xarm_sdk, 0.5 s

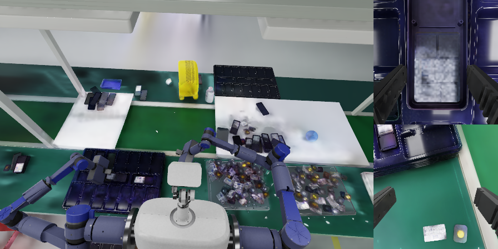R 433 54 179, 11 49 -87, 97 -25 -2, 73. L 331 484 74, 1 -34 -94, -100 -1 -1, 52. Camera -83 -14 1308, 56 3 -83, 6 -100 1
right.set_servo_cartesian([433.3, 53.6, 179.4, -178.4, -30.0, 74.6])
right.set_gripper_position(759)
left.set_servo_cartesian([330.6, 483.6, 73.9, -179.4, -20.0, -89.9])
left.set_gripper_position(535)

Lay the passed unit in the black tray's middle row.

right.set_gripper_position(764)
left.set_servo_cartesian([330.4, 483.0, 62.5, -179.0, -20.2, -90.5])
left.set_gripper_position(172)
